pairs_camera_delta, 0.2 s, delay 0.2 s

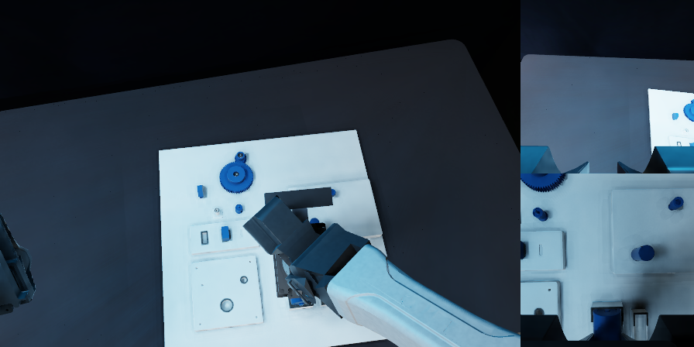R 61 174 713, -3 10 99, 100 -9 4, 27. L -288 104 522, -19 -41 89, 97 -21 11, 31. Camera 769, 0 -42 -91

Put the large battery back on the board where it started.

R: position x=+0 y=-11 z=-24 rotation rx=+0.9 ry=-0.4 rz=+0.2 grip=-11 | L: position x=+0 y=+0 z=+0 grip=-1
